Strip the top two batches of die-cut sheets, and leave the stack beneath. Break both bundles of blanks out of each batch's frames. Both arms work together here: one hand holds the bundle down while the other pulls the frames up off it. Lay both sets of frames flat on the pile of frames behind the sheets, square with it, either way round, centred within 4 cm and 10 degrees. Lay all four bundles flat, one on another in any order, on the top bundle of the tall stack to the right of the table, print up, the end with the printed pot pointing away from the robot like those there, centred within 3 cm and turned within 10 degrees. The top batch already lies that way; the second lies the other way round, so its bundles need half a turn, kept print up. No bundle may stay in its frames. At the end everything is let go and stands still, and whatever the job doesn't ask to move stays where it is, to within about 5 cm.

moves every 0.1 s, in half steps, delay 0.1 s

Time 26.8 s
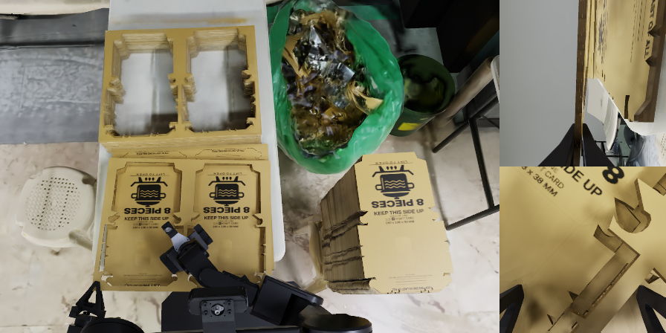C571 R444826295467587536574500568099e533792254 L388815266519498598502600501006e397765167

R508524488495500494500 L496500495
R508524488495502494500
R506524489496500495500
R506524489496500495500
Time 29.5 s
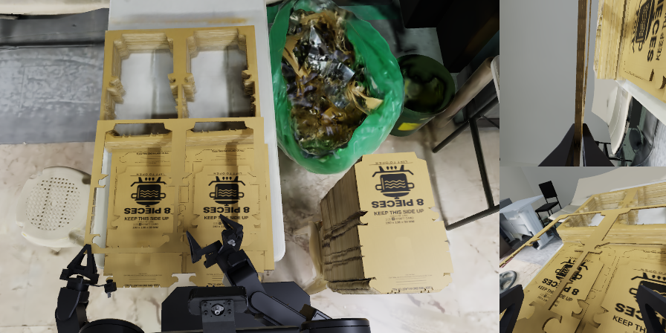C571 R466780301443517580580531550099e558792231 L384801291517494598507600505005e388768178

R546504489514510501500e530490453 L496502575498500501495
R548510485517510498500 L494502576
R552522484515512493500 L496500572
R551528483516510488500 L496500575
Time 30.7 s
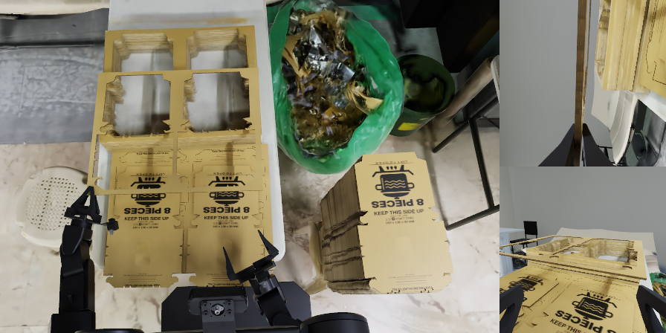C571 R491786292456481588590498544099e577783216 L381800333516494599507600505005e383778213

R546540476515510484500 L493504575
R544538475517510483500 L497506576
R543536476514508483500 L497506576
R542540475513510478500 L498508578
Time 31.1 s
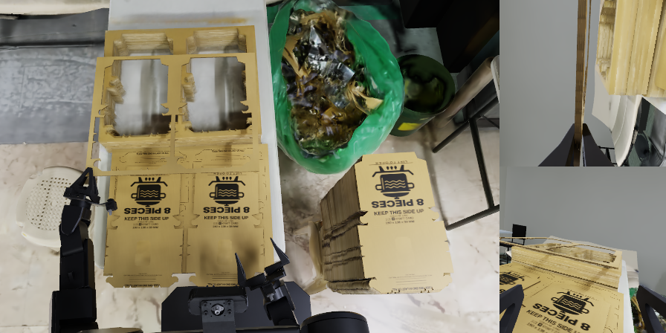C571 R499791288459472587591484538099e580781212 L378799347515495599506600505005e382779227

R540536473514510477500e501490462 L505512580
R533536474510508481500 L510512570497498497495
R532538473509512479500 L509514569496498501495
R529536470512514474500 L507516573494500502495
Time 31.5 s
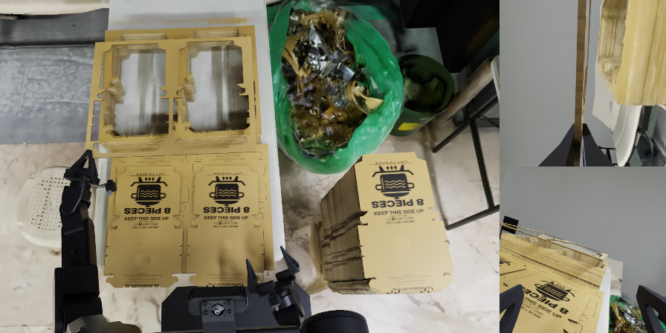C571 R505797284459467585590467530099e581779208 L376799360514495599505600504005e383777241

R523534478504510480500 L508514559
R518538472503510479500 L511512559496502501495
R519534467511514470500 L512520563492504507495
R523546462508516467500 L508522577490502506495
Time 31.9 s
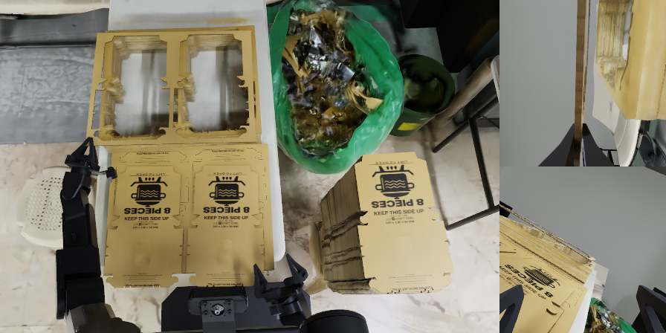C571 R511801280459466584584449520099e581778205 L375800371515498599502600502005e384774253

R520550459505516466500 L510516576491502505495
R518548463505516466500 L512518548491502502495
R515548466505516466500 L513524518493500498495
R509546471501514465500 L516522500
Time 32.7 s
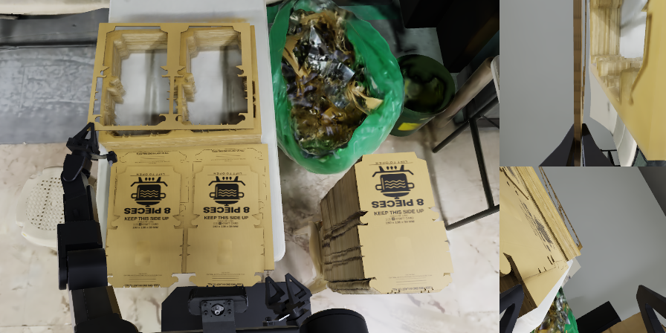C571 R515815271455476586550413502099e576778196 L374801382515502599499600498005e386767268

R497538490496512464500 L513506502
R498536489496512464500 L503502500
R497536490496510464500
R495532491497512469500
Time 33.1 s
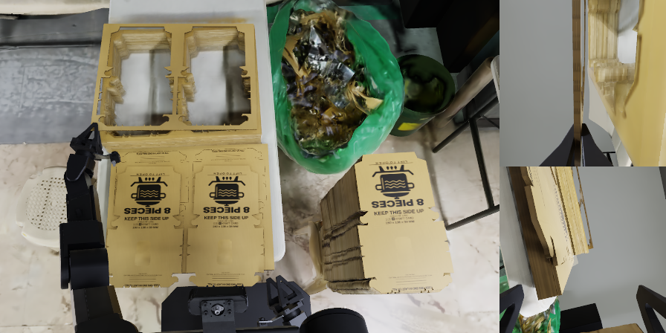C571 R512823270453491588519402500099e570778189 L377802382516503599499600498005e387768268

R492528491498510470500
R477518491496510480500
R465508490497508490500
R455496491
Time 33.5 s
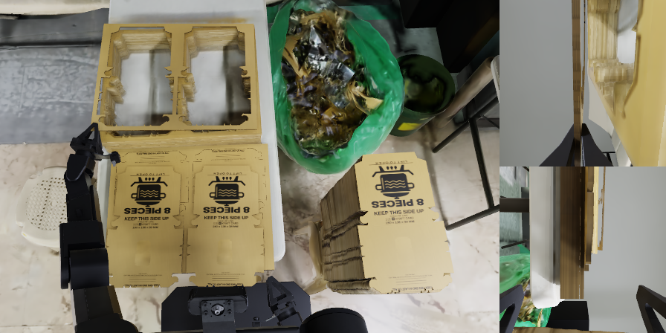C571 R509829270455500589499400500099e563778184 L377802382516503599499600497004e387768268

R459492496500506503500
R468492496
R480496496
R480496496
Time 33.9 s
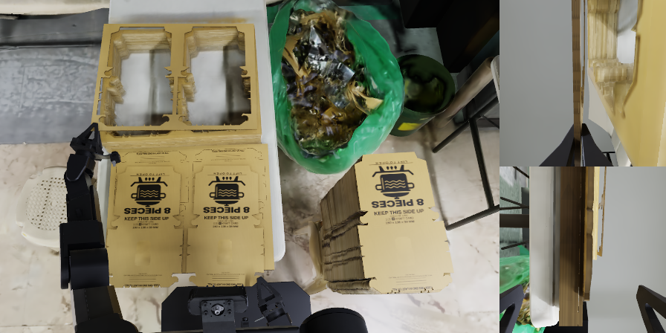C571 R502828270456500590499400500099e557779183 L377802382516503599499600497004e387768268

R478496496
R476494497
R479494497
R479494497
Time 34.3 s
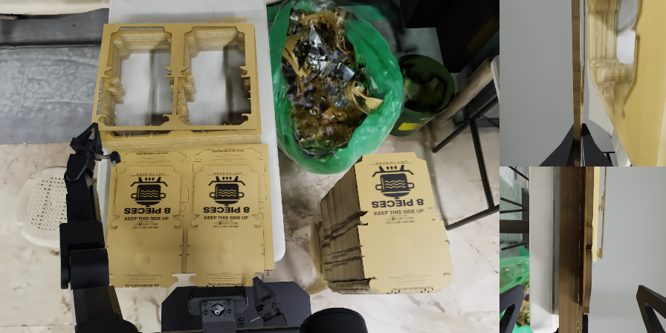C571 R499828270457501590499400500099e555780182 L377802382516503599499600497004e387768268

R477494498
R480494499
R487496498
R492496497
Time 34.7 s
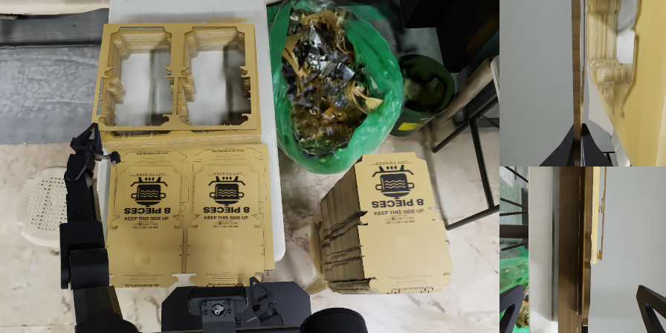C571 R497828270457500590499400500099e553780182 L377802382516503599499600497004e387768268

R492496497
R492496497
R492496497
R492496497
R496496498
R500498497
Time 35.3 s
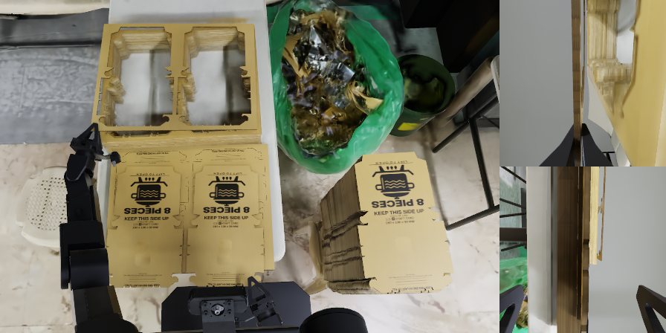C571 R496828270457500590500400500099e552780182 L377802382516503599499600497004e387768268

R500498494
R500500494
hold
hold
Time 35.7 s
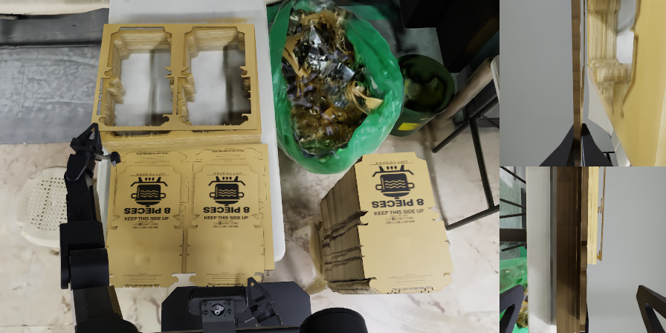C571 R496827269457500591500400500099e552780181 L377802382516503599499600497004e387768268

hold
hold
R500500500500500500460 L498500501497500500540
R500498500500500500460 L498500501496500501540
R501498502500500500460 L502500499484500503537
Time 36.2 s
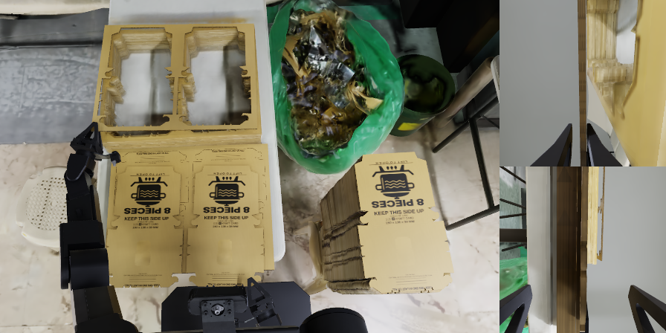C571 R496827269457500591500400500084e552780181 L377802382516503599499600497013e387768268

R500496500500500500460 L499506496470500505516
R500498500500500500460 L499504493464502510506
R502498499500500500468 L498500494462502509500
R500500500500500500488 L494496487467502507500
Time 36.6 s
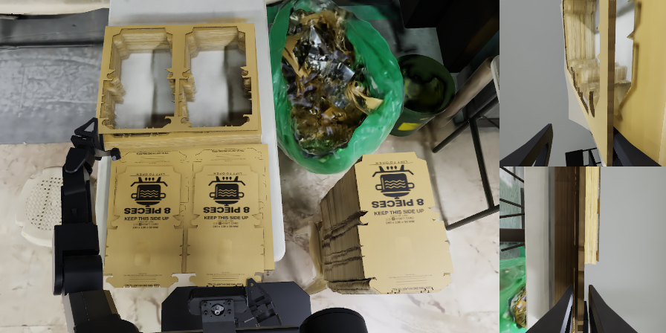C571 R496827269458500591500400500008e552780181 L378803383515525596497597475048e383767264

L491494481470502508500
L486494456484502506500
L481494438
R500490500 L482508418
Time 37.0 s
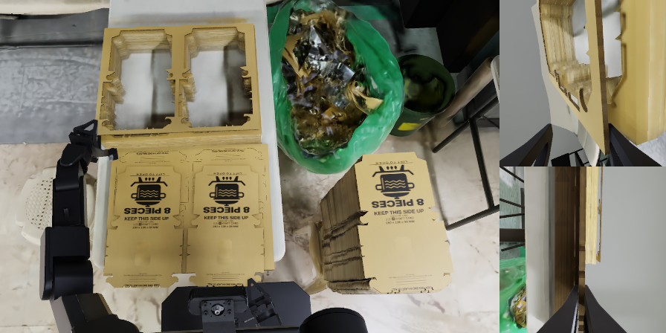C571 R496827269458500591500400500004e552780181 L378802380516541590493591460049e378765262

R500480500 L485504418497500500500
R501478502 L491488444
R510464502 L493484446502504499500
R518450503502498499497 L495490436502506496500
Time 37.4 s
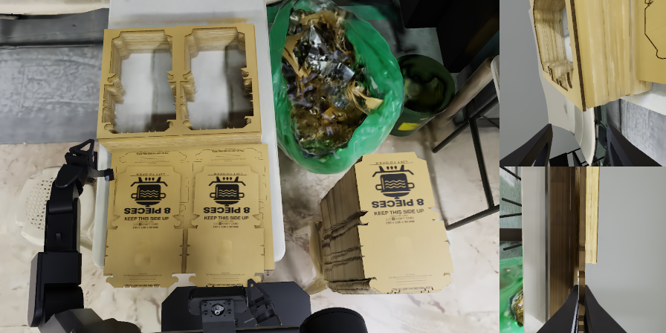C571 R495825269458502591499400502004e552778178 L377804364518541589493591459049e373767245

R523440502 L491500426500506500500
R541432504507498499497 L490504424499504498500
R555430508509496498497 L495494427502506496500
R559432507509496498497e570468492 L495492430502506499500
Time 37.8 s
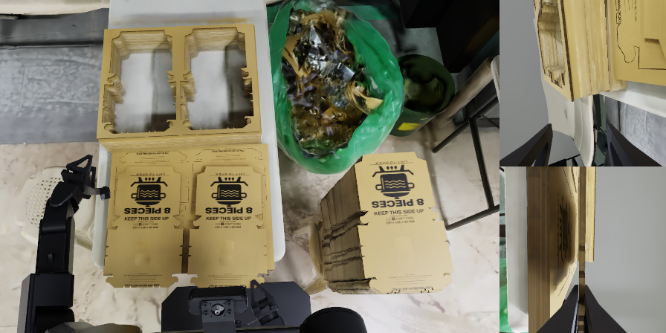C571 R499817268457505590499400505004e556773173 L377804350523539589494592461049e369767232

R556434504507496496497 L491496428499506498500
R552432502507494496497 L495494427500506497500
R551432504507494499497 L492496430502504499500
R552432505506494498497 L495500427499506498500
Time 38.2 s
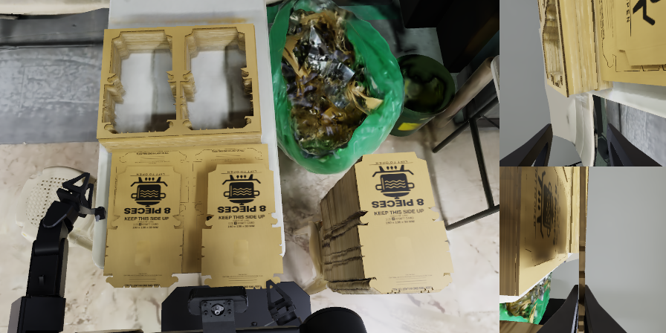C571 R510808267456505590497400504004e567766171 L378803336528537589494593463049e366764219

R552432505507494496497 L497498426497506497500
R551430504507494496497 L492496430499506498500
R549432502506494498497 L494496431502506499500
R552430502506494498497 L495498427500506497500
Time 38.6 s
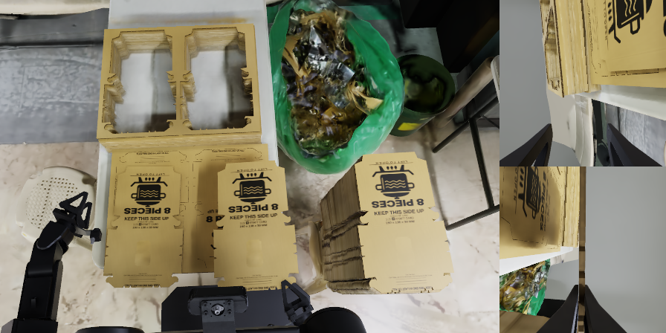C571 R520798266454507588494400504004e578757169 L378803322534535587495593465049e364760207

R548434504507494496497 L495502427497504497500
R546434505507494496497 L494500429499504498500
R548432504506494498497 L495496430500506497500
R545432501506492498497 L495500433497506497500
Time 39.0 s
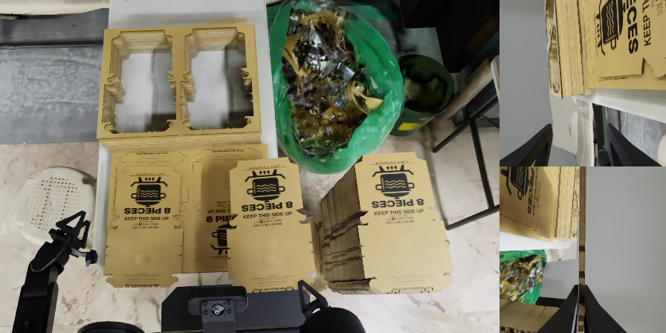C571 R528790266453507588493400504004e586748169 L379802310538532587495594467049e364756197

R544434502506492498497 L494500431499506498500
R545432503506492498497 L495496430499506498500
R542436503506492498497 L494500431497504497500
R544440502505492496497 L497502432497504497500
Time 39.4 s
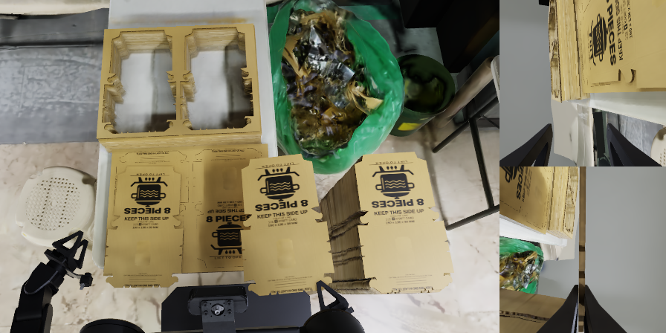C571 R540779265450508586490401504004e598733170 L380802294545530584496595468049e364749186

R548444504506494498497 L495500430500504497500
R545448503506492498497 L497504432499504496500
R546460505504494499497 L500516429496498493500
R553464507504494499497 L501522428496494493500
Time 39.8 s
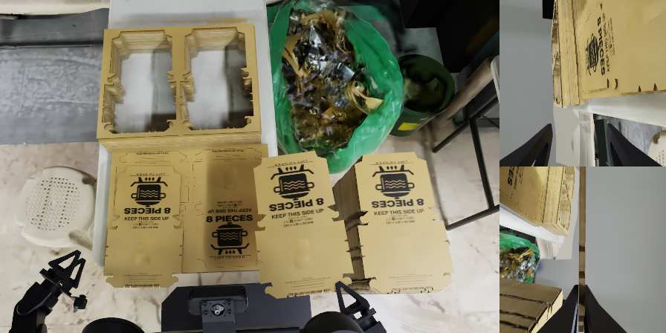C571 R550770264449508585489401503004e605720173 L380801281550528582495595470049e366744178

R551476507 L502524432496494493500
R556490507e511468509 L505532438495490491500
R563492506501498502497e504480502 L503540439495484491500
R566494509 L507544438495484491500
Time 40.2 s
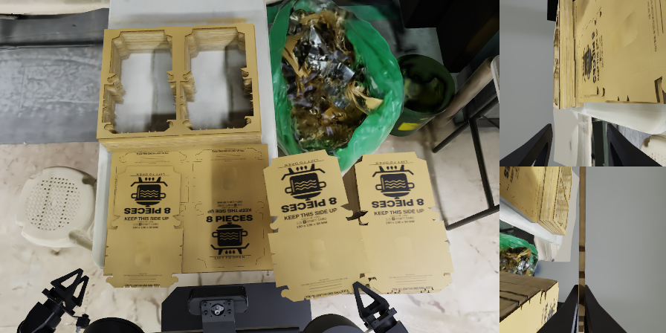C571 R560766264446507584491400502004e608711176 L383803269550525583500596471049e371743171

R567506508502504499497 L509554440492484491500
R570512508501502502497e505502509 L511560446492484491500
R566512512e501510504 L512558450492484491500
R570512514503504500497 L510562462495488494500
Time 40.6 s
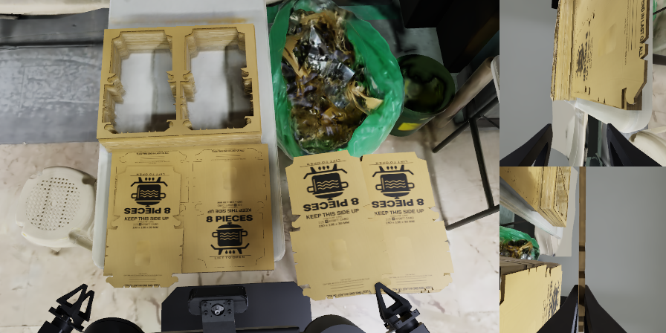C571 R573768263447507585493400504004e609709176 L386810260543522588509596472049e379747165

R575506523505504503497 L505564475499494496500
R568510521506502500497e506522510 L498564489499494496500
R566512522506500500497e502530509 L496564498500494497500
R576504524510506502497 L497566497502496499500
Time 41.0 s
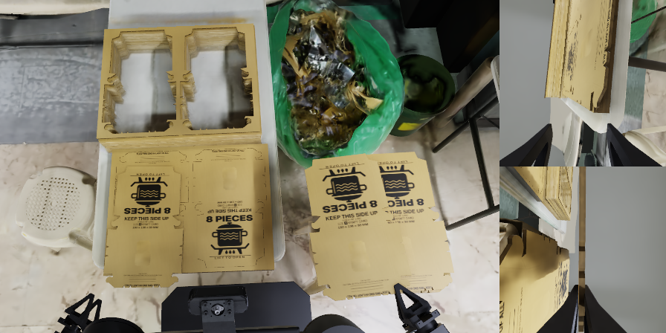C571 R586771264448506585496400505004e610710178 L388820255542519589511596474049e384753165

R575508517506506500497 L497568497500496500500
R574514515503504500497 L504554502499498498500
R571512524e506530516 L511538506497502497500
R559510526504500499497e502534511 L511526509
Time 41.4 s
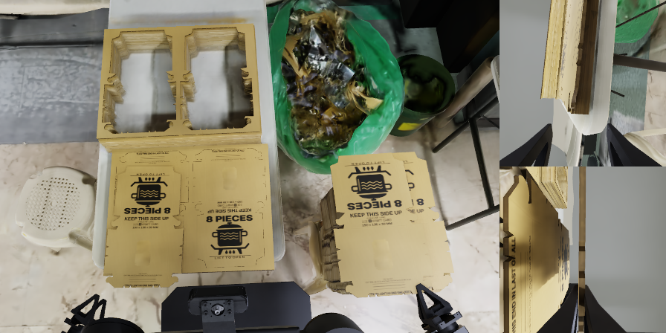C571 R600774264451504587500400505004e611713180 L388828256542517589511597477049e387761170

R565506526506506498497 L520514517500504497500
R568506526502504496497 L527506522500506497500
R548506522 L521504519
R540502529500500494497 L524494522502504496500
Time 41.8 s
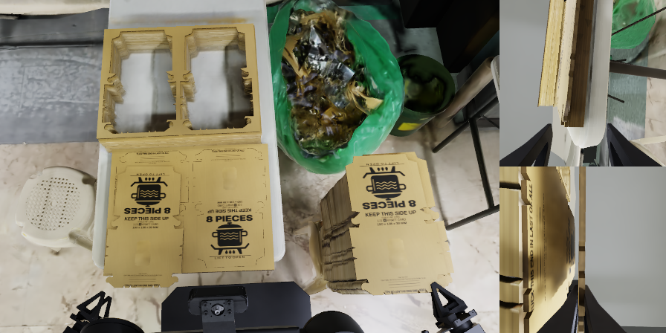C571 R610777265453505588500400506004e611718182 L392830258546516587510597477049e387763172

R535502528 L529490525500506497500
R537502531502498496497 L529488528502506499500
R526500527 L518490521
R513496521 L513496518502504499500
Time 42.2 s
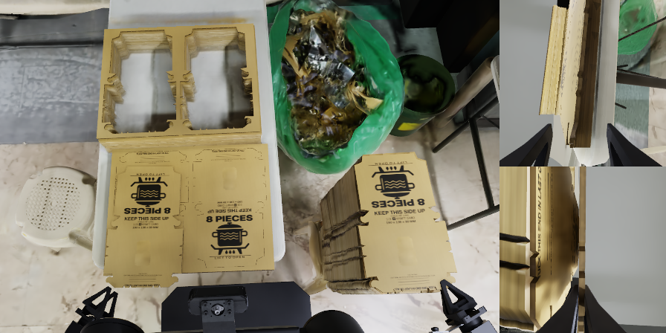C571 R616779267453507588498400507004e613719184 L396828261549515586510597477049e387763172

R507496518 L513496518
R506496516 L514494519499504498500
R506496516 L514494519
R506494516 L513494518500504500500
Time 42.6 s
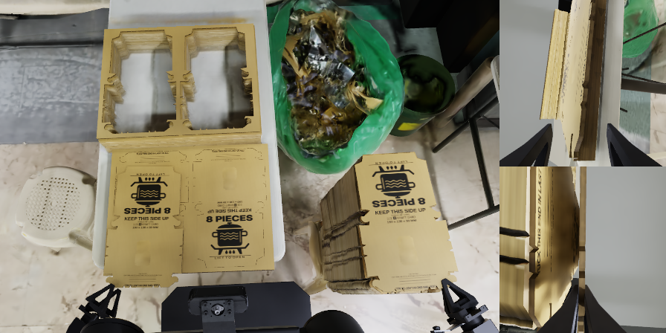C571 R617779267453508588498400507004e613719185 L399827263550514585511597477049e387764173

R502494514 L510494518
R499496508 L507494518500504500500
R500498506 L503496513
L498498510
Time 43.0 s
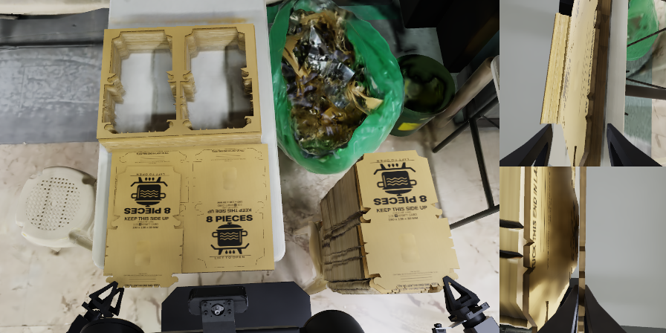C571 R618778269453507588497400506004e614719186 L401826264552514584511597477049e387764173

L497502508
L497502508
L497502508
L497502505
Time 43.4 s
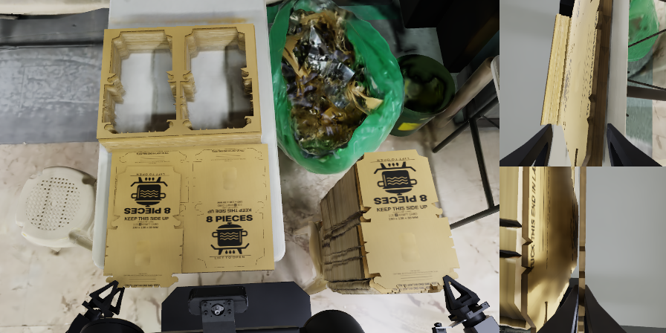C571 R618778269453507588497400506004e614719187 L401825265552514584511597477049e387764173

hold
hold
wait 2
R500500500497500500540 L498504501517500507460
R500500500496500498540 L500506500530502514460
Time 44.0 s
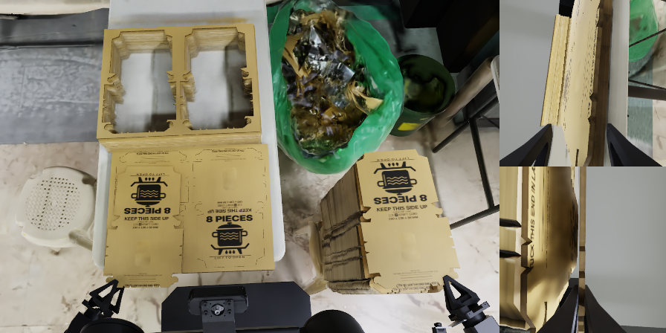C571 R618778269453507588497400506008e614719187 L401825266554512583509598480042e387765174

R497502497485500492537 L496520501528496511465
R495506494473500487517 L502524496522494507485
R495500491464496483506 L496520495511494504500
R496498495465496480500e501430492 L495512497502494499500
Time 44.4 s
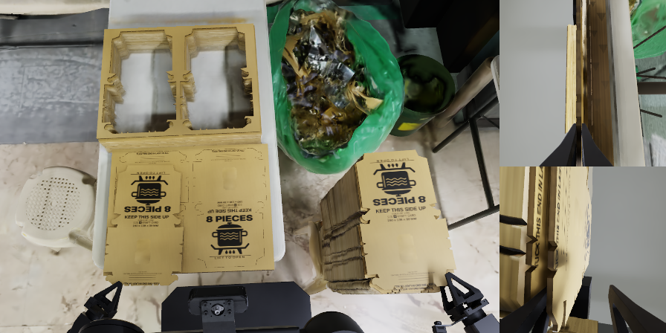C571 R618780270455520587491402518049e615712188 L402826266555501583500600499004e391771179

R498496489470496484500e489452475 L497482497
R504492480478502487500 L499460498
R516496452485504492500 L506432500
R525500437493502498500e466508439 L511418504
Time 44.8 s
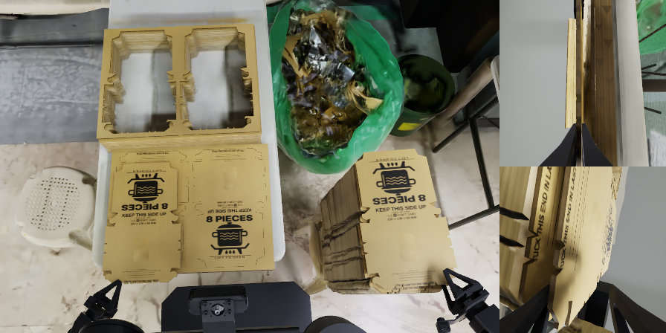C571 R618779270455540580481409535050e615703187 L402824267552502585502600497004e391770177

R531502444497506497500e460530429 L512418514510502502496
R529496454506514500500 L521416519511504501496
R505498454504508507500 L527420519507502499496
R500500460502506509500e459534446 L525426510508502501496
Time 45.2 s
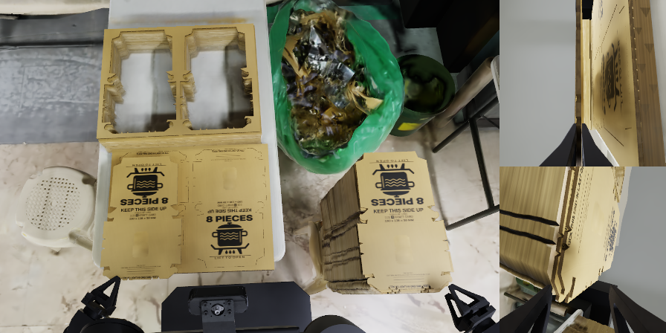C571 R619778261454540579482408536050e610705178 L404812269552502585501600497004e388764172

R479504454503510516500e444548429 L532436509508502501496
R460492463514514522500 L542446509
R457496468509506519500 L537454503
R450502472507506520500e451534455 L544462499506500498496
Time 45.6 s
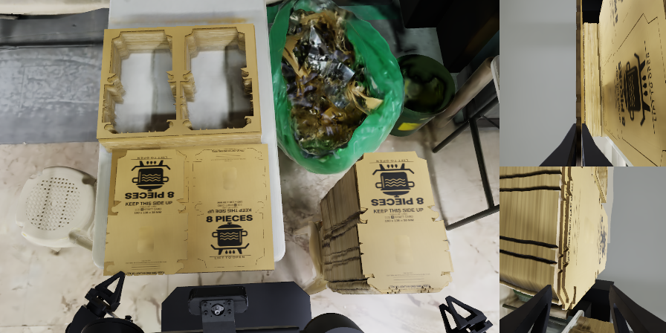C571 R614778254453531582495406532050e602712168 L410804271553502585500600498004e388760169

R439500468509508526500e439542447 L551472498
R444496469512510524500 L549474495503500495496
R443502467508506525500 L554472496505500493496
R436502468508506528500 L554472498
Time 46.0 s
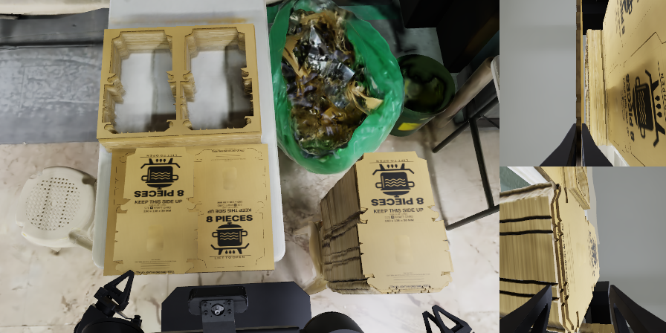C571 R604777249451517585511404526050e593718161 L417801272554502584499600498004e390760167

R440504470507506523500e439530460 L550472497506498495496
R439504468507506526500e434530460 L553472494505500496496
R437498473511508528500 L553472497
R442500473507508523500 L550470497503500495496
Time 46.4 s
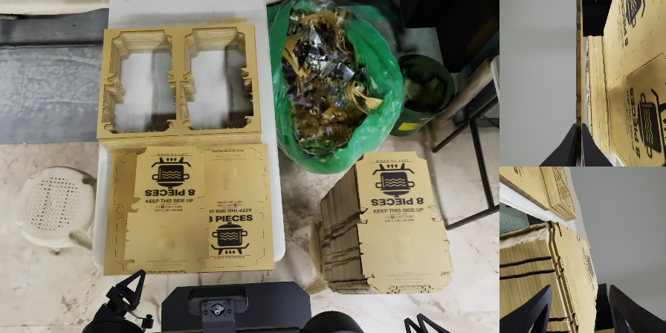C571 R593776245451503587528406519050e584722155 L425799272554503584497600499004e394761165

R438504477506506519500 L553468497505498493496
R431502481509506519500 L557468499505498496496
R440502486507506518500 L550470497505498493496
R438504493505506512500 L550466497505500493496
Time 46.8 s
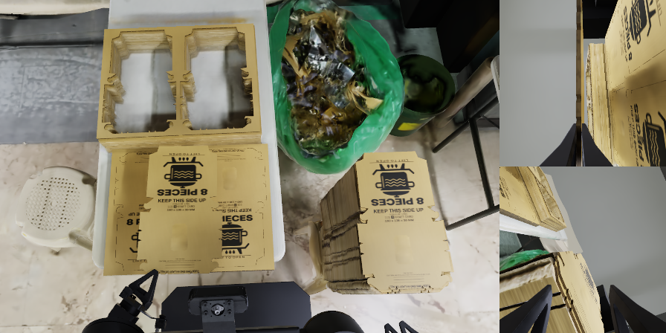C571 R581776241453492588540409513050e576726151 L435797272554502584498600498004e398763163

R432504501505504506500 L553470497
R438504501505502506500 L547470496505498493496
R440504510504504502500 L548466498505498493496
R433508518502504493500 L550468499505498496496
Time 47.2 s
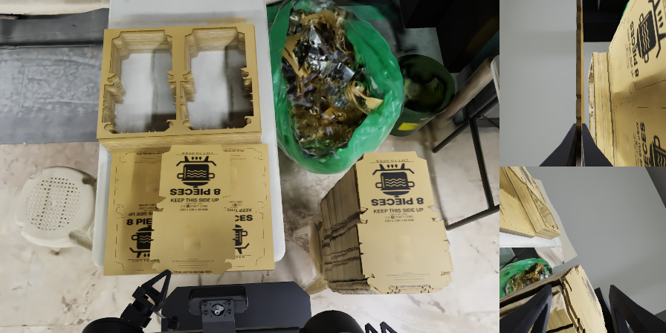C571 R570777241454487588543410509050e568730148 L443795272555502584498600498004e403764162

R438502517503504497500 L547466499505498493496
R440502523505502493500 L547466499505498493496
R437508528503502485500 L547468499505498496496
R438504532505504490500 L548468498503498495496
